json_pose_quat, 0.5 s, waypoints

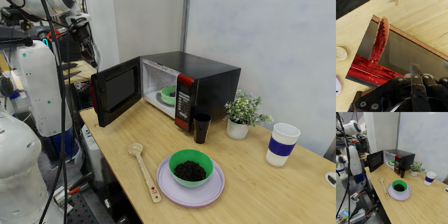R 402 401 317, 21 -15 -97, 57 82 -1, 0. Camera 58 -473 572, 59 63 -50, 73 -68 1
{"arm": {"position": [0.402, 0.401, 0.317], "rotation": [0.121, 0.294, 0.947, -0.041], "gripper": 0.000}}

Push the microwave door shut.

{"arm": {"position": [0.406, 0.391, 0.263], "rotation": [0.126, 0.296, 0.946, -0.041]}}
